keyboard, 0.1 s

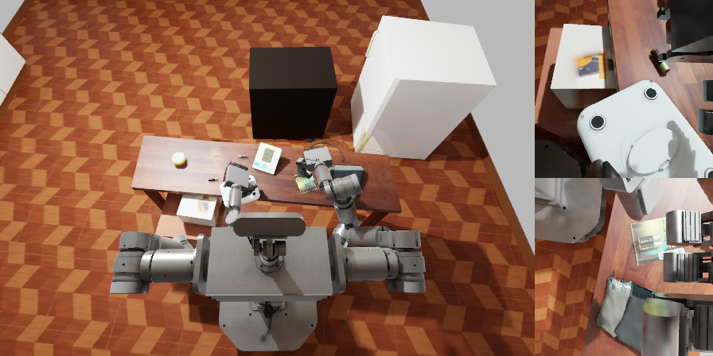R 189 1052 576, 0 97 -26, -46 -23 -86, 15, tips -60 -78 126, -61 -97 121, -37 -114 121, -6 -90 64. L -147 1166 566, -24 95 -21, -39 10 92, 91, tips -59 64 140, -79 165 130, -58 193 129, -11 105 32. Camera 1247, 0 89 46, 100 0 0

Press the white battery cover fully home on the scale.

L> a1 s3 k3 e2 j3 z2
